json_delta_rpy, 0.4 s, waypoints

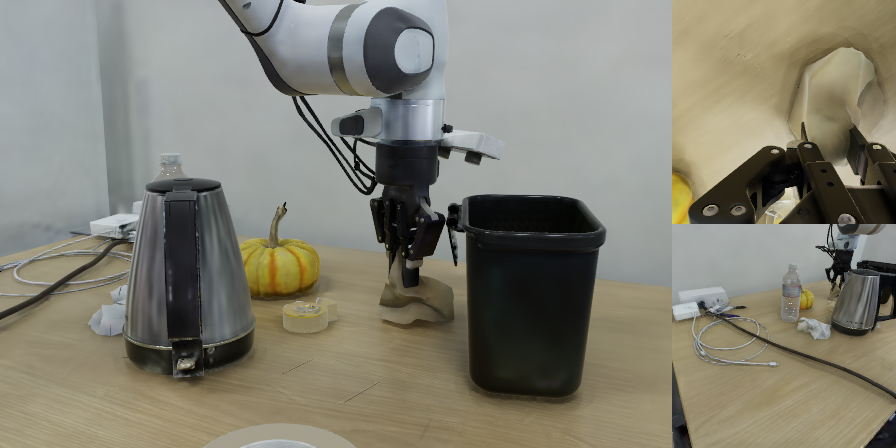R 708 -169 55, 1 0 -100, -64 -77 0, 27. Camera -93 -432 304, 89 40 -22, 41 -91 0

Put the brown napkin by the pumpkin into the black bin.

{"arm": {"position": {"x": 1.1, "y": 5.9, "z": 134.2}, "rotation": {"roll": 0.2, "pitch": 0.7, "yaw": -2.9}, "grip": 0.00}}
